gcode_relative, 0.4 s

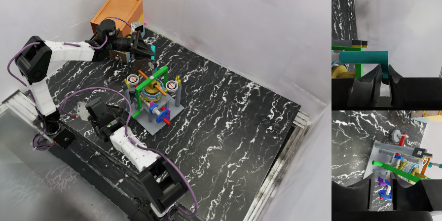R 170 57 187, 47 60 -65, 69 21 70, 30. L 415 74 290, 52 -85 -3, 5 0 100, 12. Camera -167 -423 1105, 42 31 -85, 60 -80 1

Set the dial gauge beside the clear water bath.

T1 G91 G1 X0.0 Y0.0 Z0.0 A0.0 B0.0 C0.0 S30.3
T2 G91 G1 X0.3 Y-0.4 Z0.0 A0.1 B0.1 C-0.2 S0.0
